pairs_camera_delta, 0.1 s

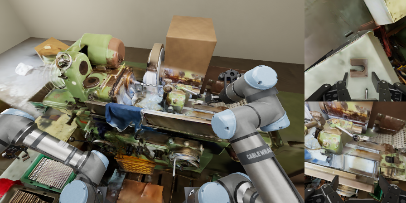R 327 6 723, -1 26 97, 100 -1 1, 88. L -985 408 1077, 10 74 66, 71 -52 47, 54. Camera 1114, 1 -68 -74

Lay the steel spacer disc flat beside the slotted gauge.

L: position x=+0 y=-15 z=-16 rotation rx=+0.1 ry=-0.3 rz=+0.3 grip=-10
